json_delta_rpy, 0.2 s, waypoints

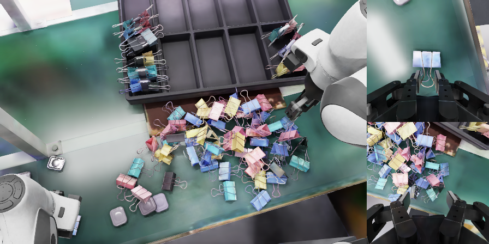R 380 -261 255, 0 0 -100, 34 -94 0, 60. L 317 380 54, -4 7 -100, -92 39 7, 22. Camera 158 89 936, 36 -10 -93, -27 -96 0

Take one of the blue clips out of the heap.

{"right": {"position": {"x": -0.1, "y": -0.4, "z": 0.2}, "rotation": {"roll": -0.2, "pitch": 0.3, "yaw": -0.1}}, "left": {"position": {"x": 3.8, "y": 0.0, "z": -4.4}, "rotation": {"roll": 0.3, "pitch": -1.1, "yaw": 0.4}, "grip": 0.05}}
